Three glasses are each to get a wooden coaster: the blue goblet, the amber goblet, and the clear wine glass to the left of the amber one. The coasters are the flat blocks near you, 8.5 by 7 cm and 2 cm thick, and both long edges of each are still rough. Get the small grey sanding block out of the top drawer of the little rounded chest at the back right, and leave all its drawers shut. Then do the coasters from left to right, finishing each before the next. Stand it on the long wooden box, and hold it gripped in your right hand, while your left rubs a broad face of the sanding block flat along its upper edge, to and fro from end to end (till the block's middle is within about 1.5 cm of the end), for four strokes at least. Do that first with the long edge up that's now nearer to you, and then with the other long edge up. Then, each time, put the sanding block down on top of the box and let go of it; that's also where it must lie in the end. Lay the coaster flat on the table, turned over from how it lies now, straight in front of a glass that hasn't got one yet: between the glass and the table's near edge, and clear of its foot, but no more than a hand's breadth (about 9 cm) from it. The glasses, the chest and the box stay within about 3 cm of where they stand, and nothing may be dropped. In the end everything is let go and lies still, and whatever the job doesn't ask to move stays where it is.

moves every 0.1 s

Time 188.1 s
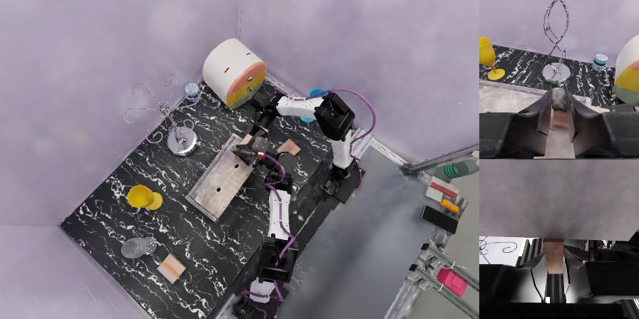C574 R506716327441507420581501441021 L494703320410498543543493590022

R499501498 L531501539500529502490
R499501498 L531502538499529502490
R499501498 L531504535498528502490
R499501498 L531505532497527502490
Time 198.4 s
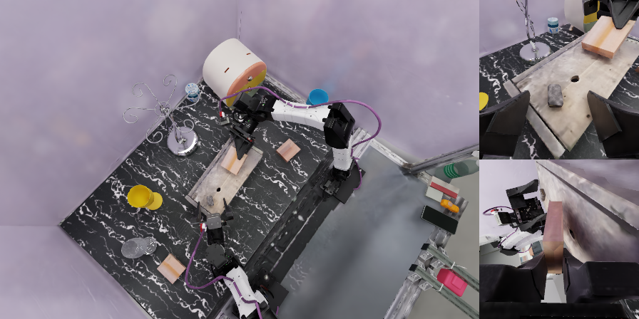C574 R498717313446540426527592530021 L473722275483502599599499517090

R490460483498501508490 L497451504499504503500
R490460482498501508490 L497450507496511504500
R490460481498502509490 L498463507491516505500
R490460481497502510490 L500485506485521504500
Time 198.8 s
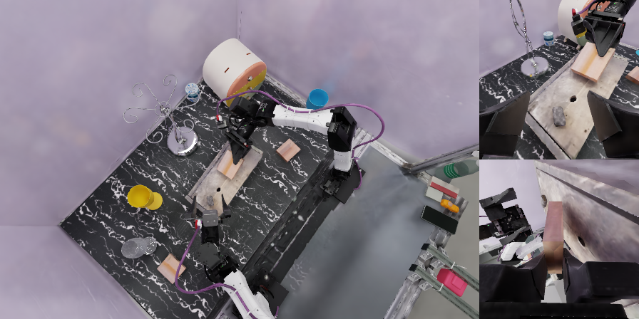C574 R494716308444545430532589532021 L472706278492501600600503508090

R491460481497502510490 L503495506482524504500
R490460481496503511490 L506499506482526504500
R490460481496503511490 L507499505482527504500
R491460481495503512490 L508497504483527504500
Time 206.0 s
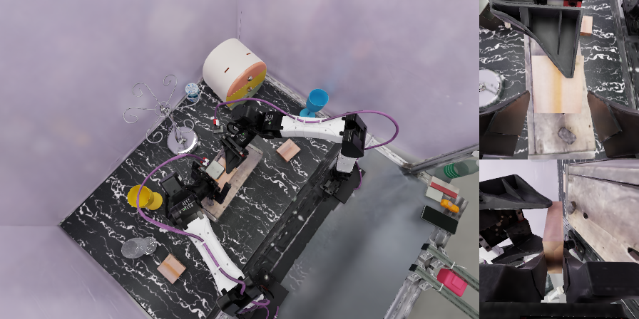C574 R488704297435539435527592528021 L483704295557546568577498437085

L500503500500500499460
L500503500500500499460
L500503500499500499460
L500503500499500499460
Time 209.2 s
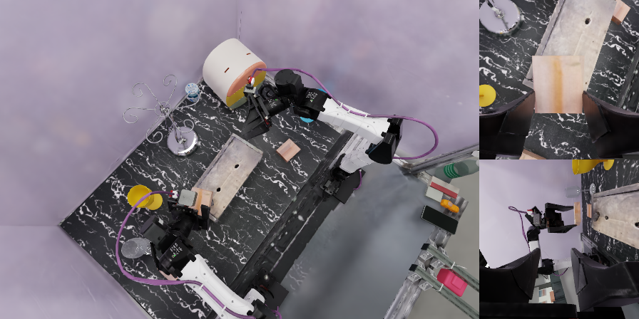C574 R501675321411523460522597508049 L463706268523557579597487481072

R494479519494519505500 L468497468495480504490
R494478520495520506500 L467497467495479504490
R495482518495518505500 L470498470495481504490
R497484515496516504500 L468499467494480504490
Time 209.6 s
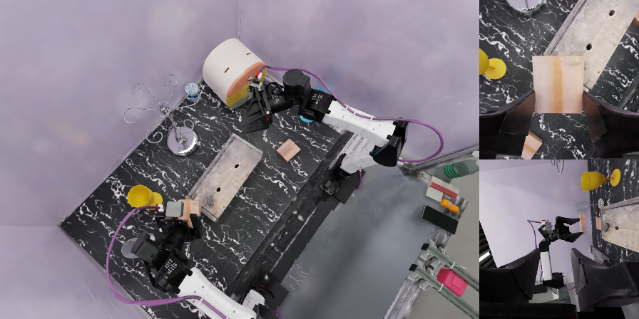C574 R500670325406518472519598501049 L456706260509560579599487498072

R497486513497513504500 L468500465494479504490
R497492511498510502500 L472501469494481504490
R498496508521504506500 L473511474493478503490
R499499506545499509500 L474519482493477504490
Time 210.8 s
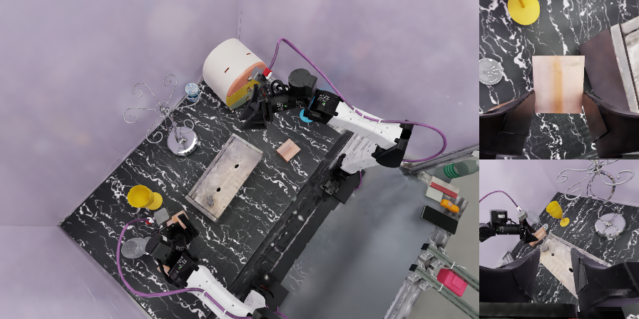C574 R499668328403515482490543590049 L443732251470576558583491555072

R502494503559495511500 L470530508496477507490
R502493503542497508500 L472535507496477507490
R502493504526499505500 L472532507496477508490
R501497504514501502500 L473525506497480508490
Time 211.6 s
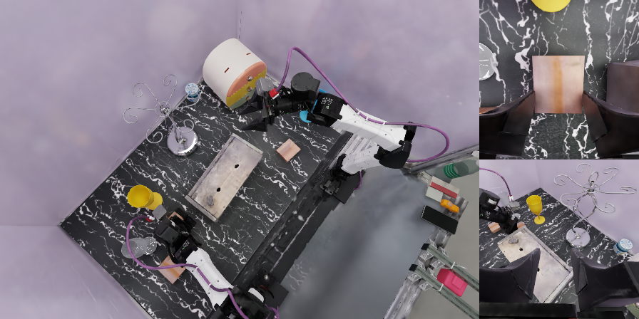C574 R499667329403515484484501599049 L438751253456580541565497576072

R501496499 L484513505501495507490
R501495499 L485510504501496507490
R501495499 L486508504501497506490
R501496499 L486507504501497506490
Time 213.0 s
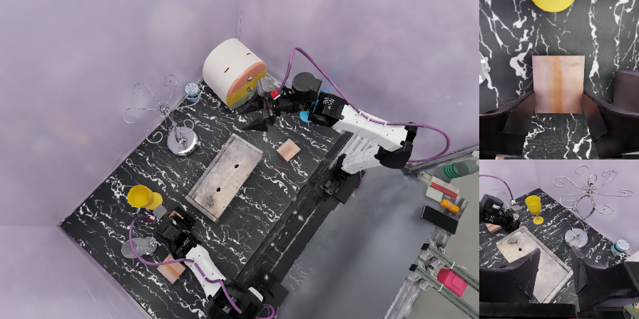C574 R499666329402515484484499599049 L436757255454579541564497577072

L490503501500498505490
L490502501500498505490
L490494501500498505490
L490485501500498505490
L490486501500498505516
L490486501500498505516
L490486501500498505516
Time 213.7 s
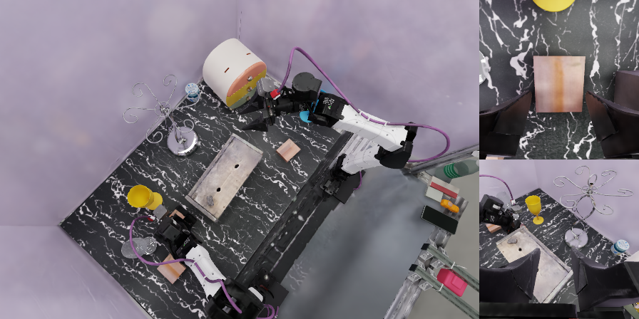C574 R499666329402515484484499599049 L436757255454579540564498577086

L490486502500498505500
L490486502500499505500
L490486502501499504500
L491486503501499504500
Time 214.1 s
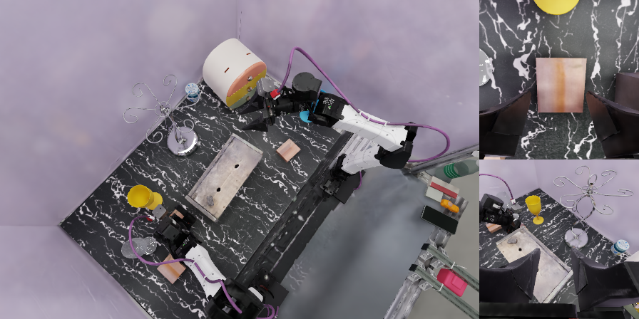C574 R499666329402515484484499599049 L435756255453579540563499578087

L494483501501500503500
L498479499
L507464493500505502500
L515450488500510501500
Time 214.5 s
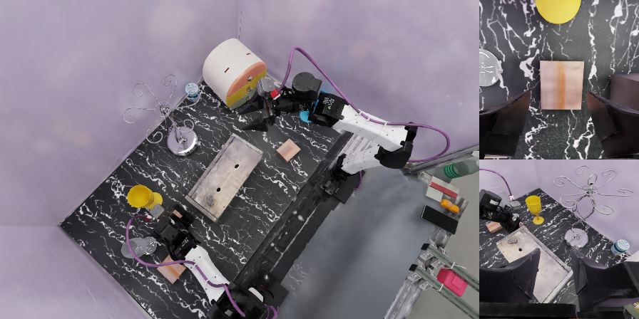C574 R499666329402515484484499599049 L434749255451577540563500577087

L524438481500515501500
L531433477500520500500
L536437473499523498500
L541444471497524496500
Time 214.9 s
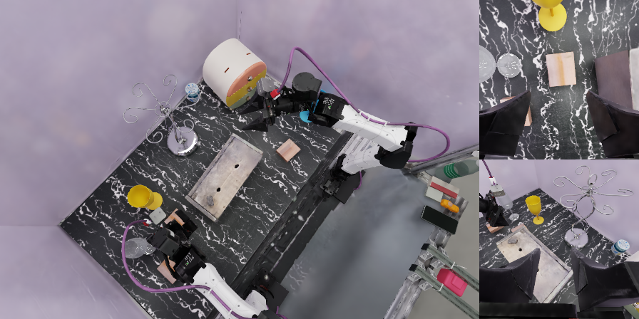C574 R499666329402515484484499599049 L439728250451573548572502570087

L550458480496526495500
L558469488495527494500
L562488500496525493500
L560500509497522493500
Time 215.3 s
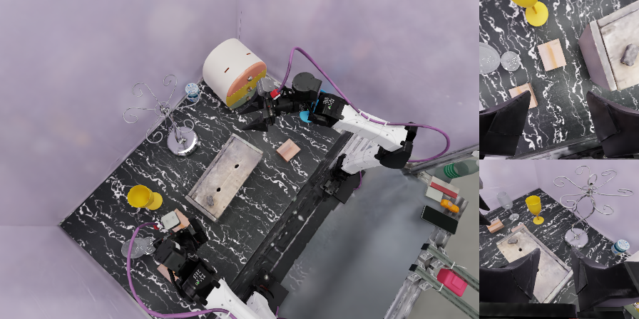C574 R499666329402515484484499599049 L453712245463574556585504552088

L559507517498520494500
L544511513498514494500
L541514512498513495500
L541516512498511495500
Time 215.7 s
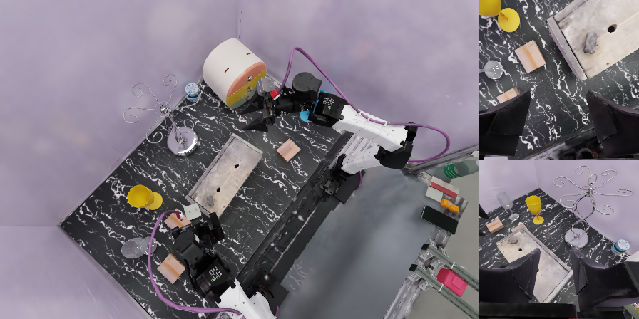C574 R499666329402515484484499599049 L465711250472575560592504538088

L546517515498512495500
L540514513498510495500
L537512512498508496500
L536514512498507496500
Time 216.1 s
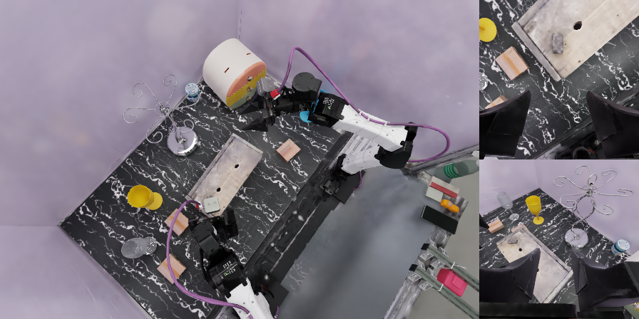C574 R499666329402515484484499599049 L478712256482575564597502525088

L542515514498509497500
L536514511498508497500
L533512513499507498500
L533511515499507498500
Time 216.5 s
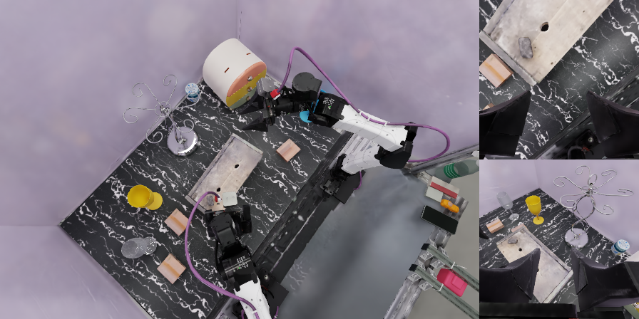C574 R499666329402515484484499599049 L490713260490576564599502514088

L539511518499508498500
L534511516499507498500
L531513516499506498500
L531514518498506498500
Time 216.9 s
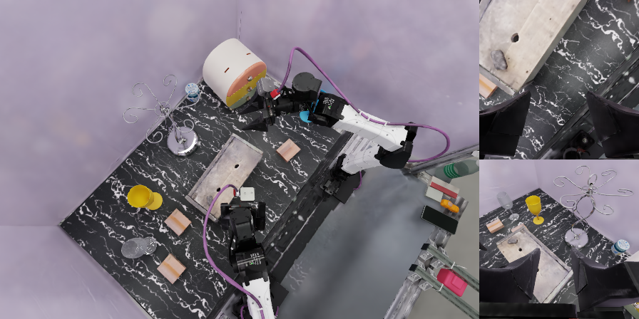C574 R499666329402515484484499599049 L501713264496575566600502504088

L537516522498508498500
L532515520498507498500
L529515524499507498500
L528515528500507499500
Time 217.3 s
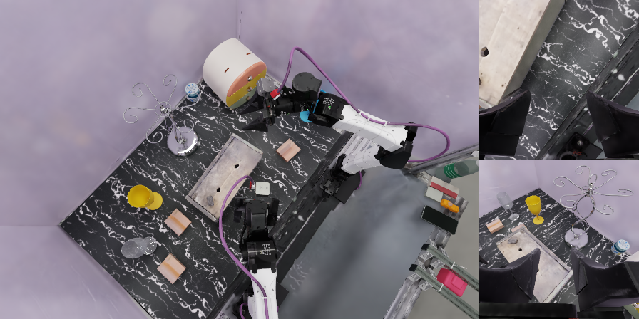C574 R499666329402515484484499599049 L512717269503577564600501493088

L533516533501510499500
L527512529501508499500
L524512531503508499500
L523513535503508498500
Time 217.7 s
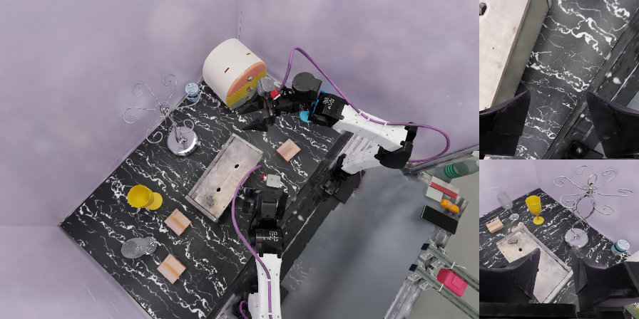C574 R499666329402515484484499599049 L520721275509578562599501485088

L528517540503511498500
L526517534502510498500
L527517534502511498500
L528515535503513498500
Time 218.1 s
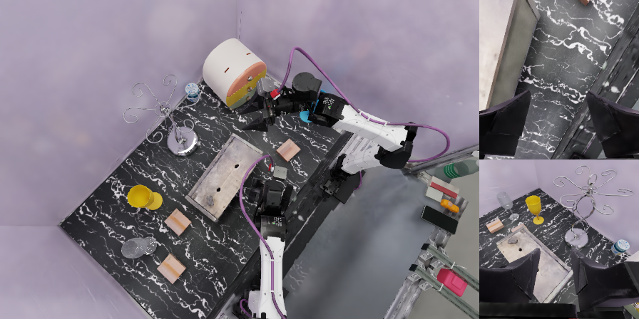C574 R499666329402515484484499599049 L527726284513578561597501478088

L533516540503515498500
L529516533503513498500
L529518531502513499500
L530518532502514498500
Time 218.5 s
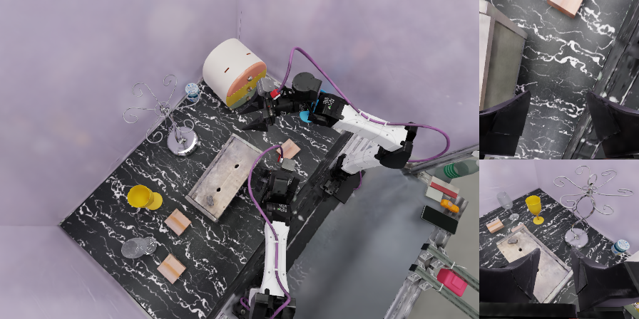C574 R499666329402515484484499599049 L534731292519578559595501468088

L534519538503516498500
L529518531502514498500
L528520529501514498500
L529519531501515498500
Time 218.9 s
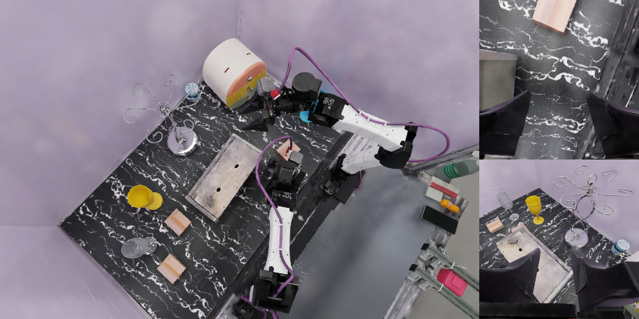C574 R499666329402515484484499599049 L541735301525578557591501458088

L532520538502516498500
L528520529501514498500
L524521529500514498500
L520518532500515498500
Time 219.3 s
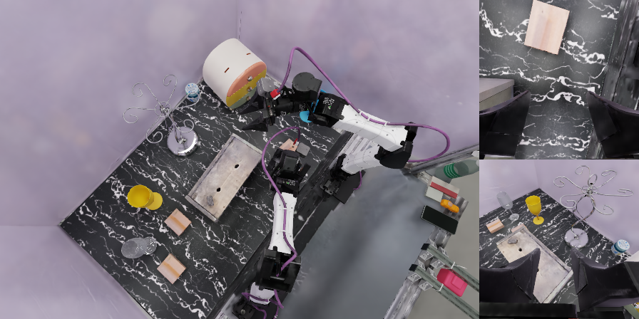C574 R499666329402515484484499599049 L548739312532577556586502449088

L521517541501516498500
L516520529499514499500
L513524521496514499500
L510524517495513499500
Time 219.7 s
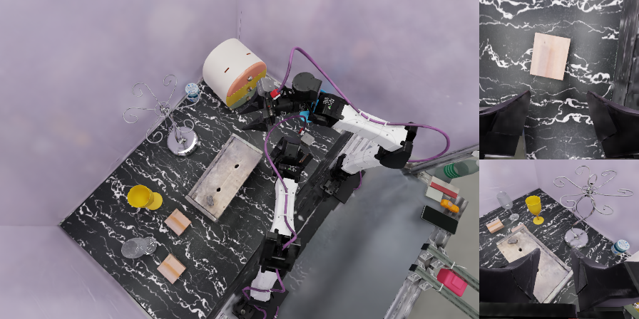C574 R499666329402515484484499599049 L552741324537575554580503440088

L510520520496513499500
L509521516496512499500
L506522510495510499500
L504522506495509499500
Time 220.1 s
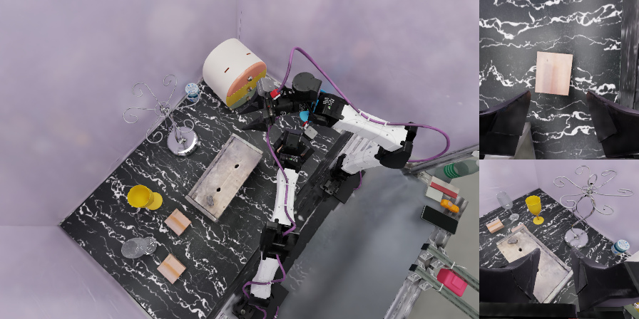C574 R499666329402515484484499599049 L555742331541575552575504434088

L503520504495508499500
L502520503495507498500
L502519503495506498500
L501520503495506498500
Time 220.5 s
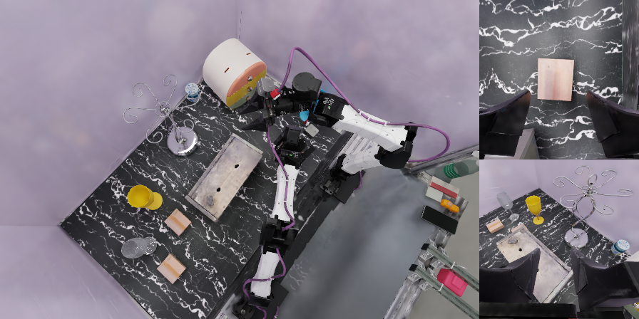C574 R499666329402515484484499599049 L556743334543575550572505431088

L501520504495506498500
L500520501495505498500
L499519498495505498500
L499518495495504498500
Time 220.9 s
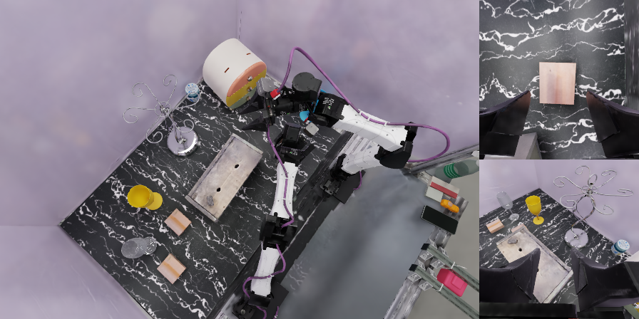C574 R499666329402515484484499599049 L557744336544575549571504430088

L499516496495504498500
L499516497496503498500
L499516497496503498500
L499517496496502498500
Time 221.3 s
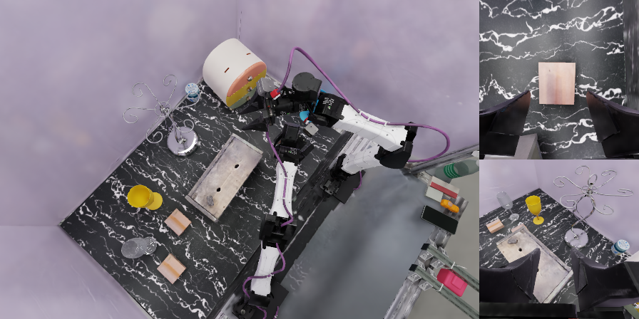C574 R499666329402515484484499599049 L556745336546575547570503428088

L499514496496502499500
L501510496
L501506497
hold
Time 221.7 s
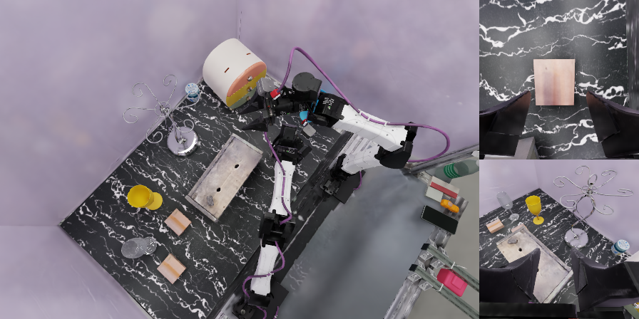C574 R499666329402515484484499599049 L556749334547577543569499427088

L501496500
L501495501
L501495502
L501495502
L501495502
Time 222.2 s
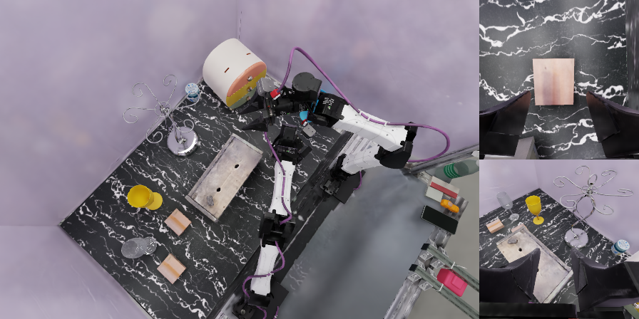C574 R499666329402515484484499599049 L556749334547577543569499427088

L501496502
L501498501
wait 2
L498503501
L496506502
L494514503
L493519504
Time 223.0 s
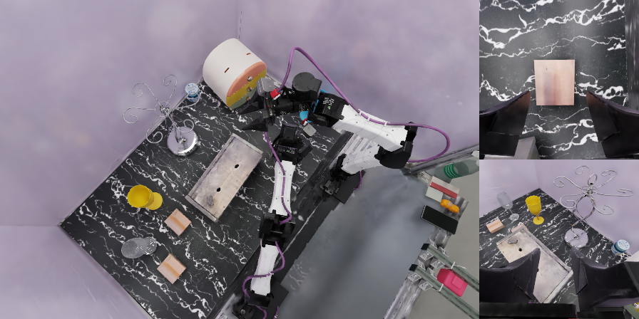C574 R499666329402515484484499599049 L556748335547576544568500427088

L492523504
L492524503
L493524503
L495524502
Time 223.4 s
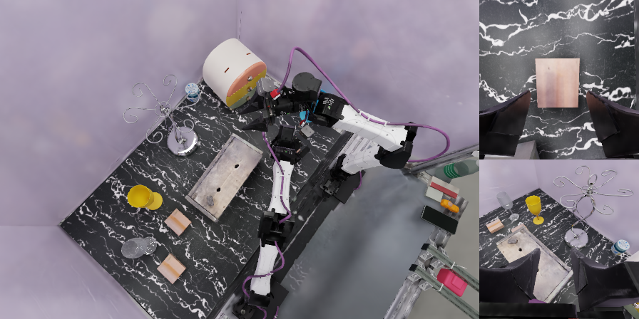C574 R499666329402515484484499599049 L555752335547576544569500427088

L497523502
L497520501
L497520501
L497520500
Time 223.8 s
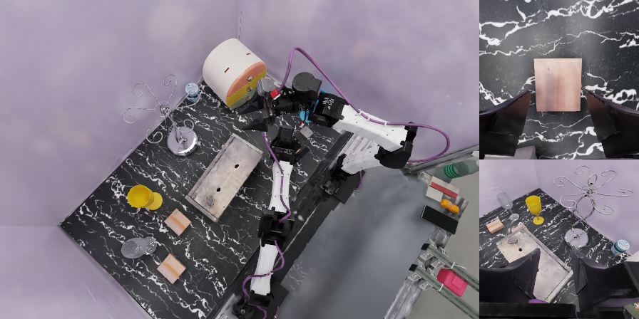C574 R499666329402515484484499599049 L555755336547576545569501427088

L497517500
L496516500
L496513500
L496513500
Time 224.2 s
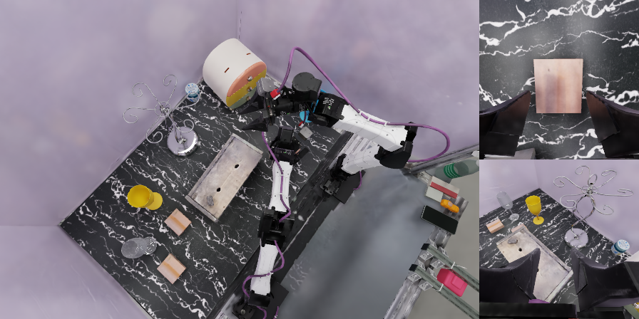C574 R499666329402515484484499599049 L555756336547576545569501427088

L496513499
L497513499
L497512499
L498508499
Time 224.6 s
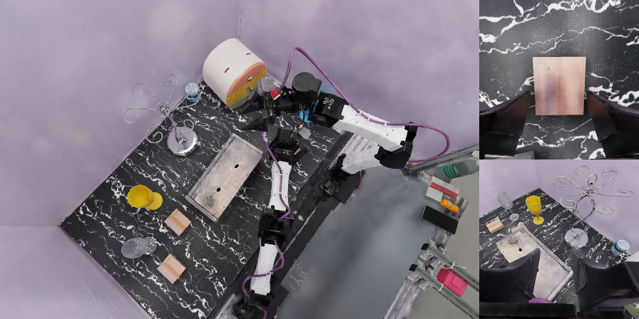C574 R499666329402515484484499599049 L554759336546577544569500427088

L499503500
hold
L501497501
L501497501
L501497500
L501497500
L501497500
L500498500
L500498500
L501498500
L501498500
L500498500
L500498500
L500498500
L500498500
L500498500
L500498500
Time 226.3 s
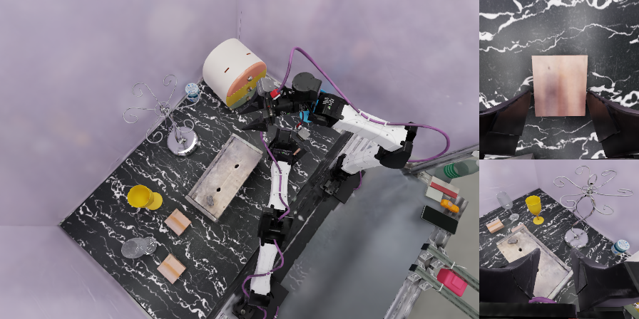C574 R499666329402515484484499599049 L554760336547577544569500427088

L500498500501499500460
L500498500501499500460
L500498500501499500460
L500497501501499500460
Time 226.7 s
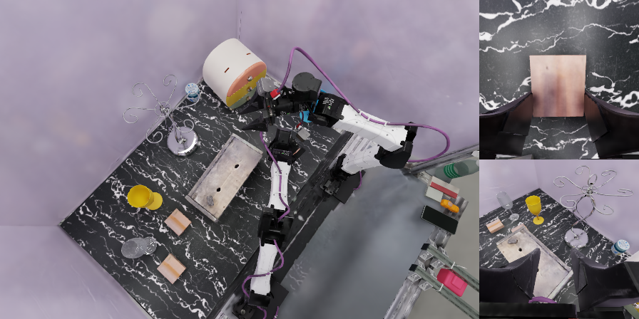C574 R499666329402515484484499599049 L554760335547576544568500427073

L500497501501499500460
L500498501500499501460
L501492498
L502486496
L501475487
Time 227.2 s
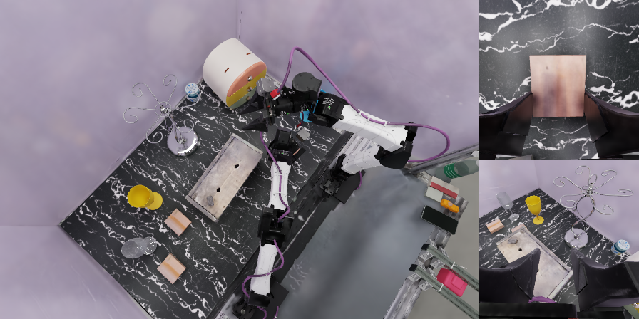C574 R499666329402515484484499599049 L554760335547576544569500427073

L500464478
L501460477
L500456474503499500490
L498461470504499501490
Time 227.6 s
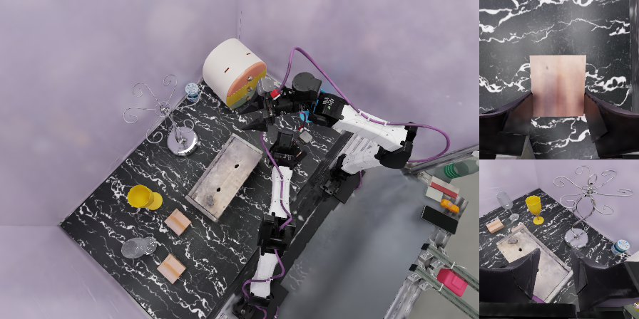C574 R499666329402515484484499599049 L553751327546577544569500428073

L495470461502499502490
L497476476503499501490
L496474480505499501490
L493474479506498501490
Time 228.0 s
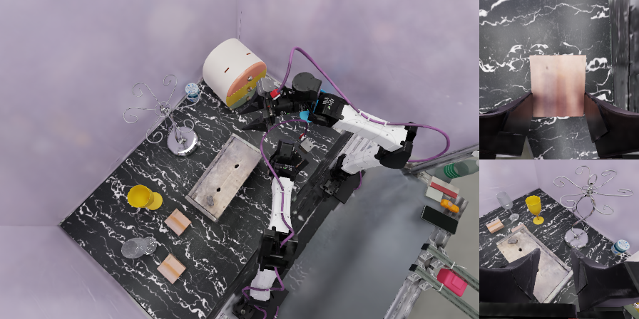C574 R499666329402515484484499599049 L551745318545577544569501428073

L488475468504498502490
L491476478504499501490
L486470485506499501490
L481472486505499501490
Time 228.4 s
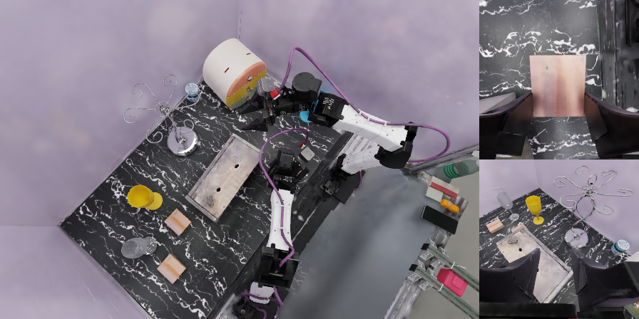C574 R499666329402515484484499599049 L549739308544577547570503428073

L474475477503499502490
L476479482502499502490
L475477481502499502490
L475478479501500503490
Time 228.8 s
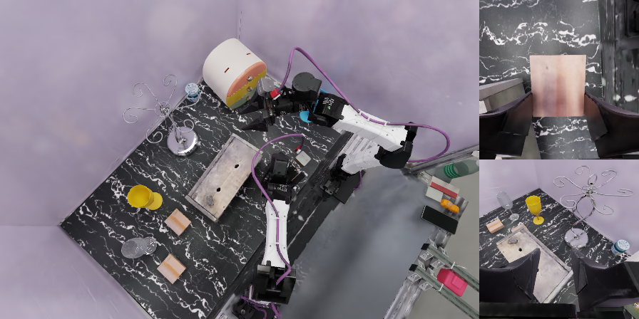C574 R499666329402515484484499599049 L542731303542575551571507430073

L470479472500501503490
L475483477
R500503499500499500500 L475481477
R499506497500497501500 L477481475499502501490
